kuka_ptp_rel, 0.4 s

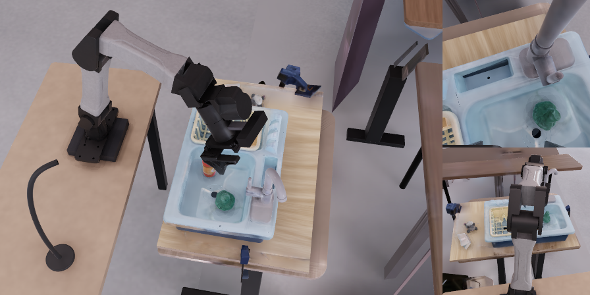R joints -15 104 91 -47 3 2, 403 -113 105, 46 -17 -87, -31 -95 2, 73. Camera 515 -785 1109, -11 57 -81, 98 18 0

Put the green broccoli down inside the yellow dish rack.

PTP_REL {A1 -4.52, A2 -0.43, A3 -4.25, A4 5.89, A5 -1.71, A6 -2.37}
GRIP(73.8)
